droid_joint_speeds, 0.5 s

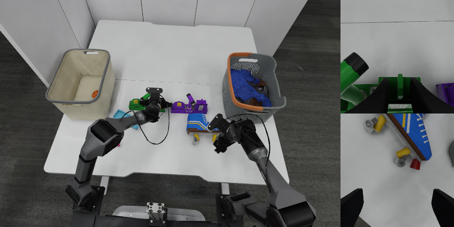R joints 17 69 -54 -10 64 -31, 249 -261 206, 29 -2 -96, 75 -61 24, 82. L joints -37 126 -84 73 28 -98, 497 50 98, 77 -2 -64, -2 -100 0, 23. Camera -98 -29 973, 51 1 -86, 5 -100 2

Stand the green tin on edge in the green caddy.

[0.00, 0.00, 0.00, 0.00, 0.00, 0.00, 0.18, -0.05, -0.64, 0.53, -0.74, 0.20, 0.94, 0.76]
